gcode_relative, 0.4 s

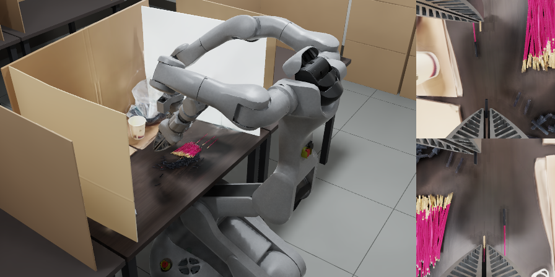R 586 -64 34, 0 9 -100, 100 -1 0, 1. L 570 65 49, 58 6 -81, -81 9 -58, 3. Camera -581 1275 1230, 49 -67 -56, -81 -59 0

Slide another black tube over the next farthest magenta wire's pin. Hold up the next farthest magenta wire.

T1 G91 G1 X3.4 Y16.1 Z-5.4 A0.5 B0.4 C-0.1 S0.0
T2 G91 G1 X9.5 Y-29.5 Z-7.7 A0.0 B-4.4 C1.2 S0.4
